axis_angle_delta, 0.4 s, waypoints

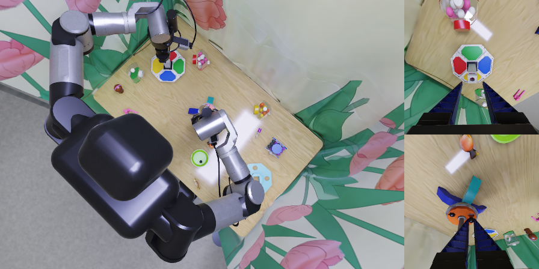R 333 0 98, 13 23 -96, -87 50 0, 13. L 412 306 120, 1 -1 -100, -76 -65 0, 51. Camera 157 -153 1235, 9 8 -99, 68 -73 0

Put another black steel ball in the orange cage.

right position: -0.1 0.0 -0.4; rotation: -0.43 -0.19 0.88 0.8; gripper: 0.7
left rotation: 0.09 0.08 -0.99 0.7; gripper: 5.3
